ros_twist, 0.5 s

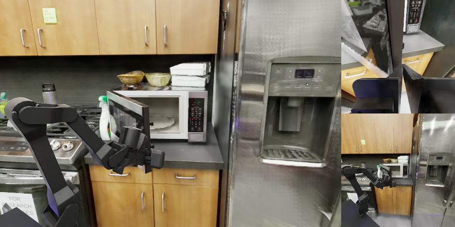R 368 -7 112, 90 17 -39, 19 -98 0, 0. Camera -218 -482 501, 81 51 -28, 53 -85 -1

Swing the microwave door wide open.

twist: {linear: {x: -0.082, y: -0.096, z: 0.061}, angular: {x: 0.00, y: 0.00, z: -0.37}}
gripper: {position: 0.066}
